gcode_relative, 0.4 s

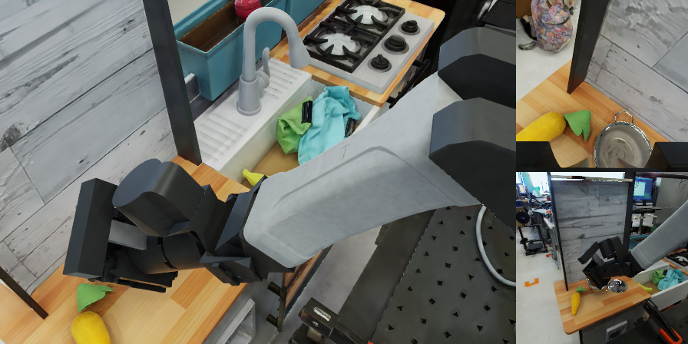R 591 194 79, 75 31 -59, 54 -79 27, 32. Camera 299 310 603, 37 -50 -78, -80 -60 0

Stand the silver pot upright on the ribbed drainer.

G91 G1 X10.6 Y3.1 Z-24.3 A-0.1 B0.2 C0.0 S31.9
